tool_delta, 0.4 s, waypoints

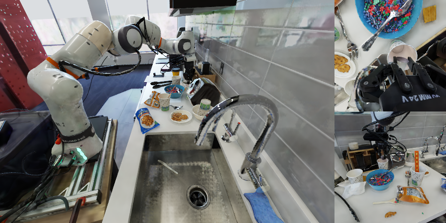R 157 404 1010, 8 100 -4, 64 -2 77, 34. Camera 715, -2 55 83, 100 4 0

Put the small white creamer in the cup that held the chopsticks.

R503503548498501500498
